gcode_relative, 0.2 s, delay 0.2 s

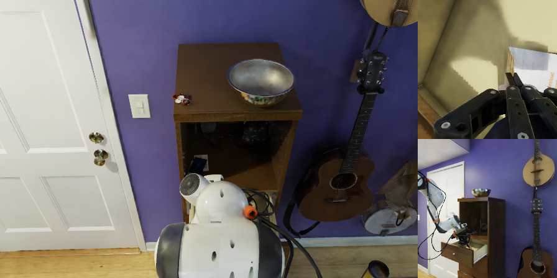R 524 -61 152, 31 -39 -87, -54 68 -50, 1. Camera -207 2 1199, 74 2 -68, 3 -100 0

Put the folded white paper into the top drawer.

G91 G1 X-7.8 Y6.4 Z19.0 A0.3 B0.3 C-0.1 S0.0
